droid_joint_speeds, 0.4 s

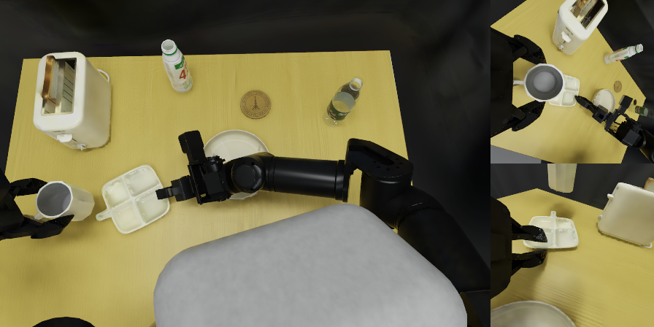R joints -53 -7 96 -76 -116 18 -23, 302 248 23, 4 67 -74, 35 -70 -62, 19. L joints 42 38 46 -127 -5 33 -82, 263 440 174, 30 -40 -87, -80 -60 0, 80. Camera 150 22 891, 25 -1 -97, -4 -100 0

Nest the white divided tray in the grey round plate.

[0.00, 0.00, 0.00, 0.00, 0.00, 0.00, 0.00, 0.82, 0.00, 0.00, 0.00, 0.00, 0.00, 0.00, 0.00, 0.58]
